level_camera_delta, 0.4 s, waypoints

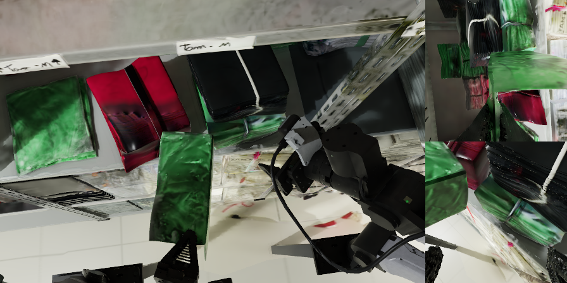R 134 620 187, -58 66 48, 65 0 76, 94. L -42 610 16, 25 28 93, -3 96 -28, 9. Camera 824, 0 95 32, 100 0 0

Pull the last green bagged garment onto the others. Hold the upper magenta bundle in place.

R500501500 L473391525510494498491
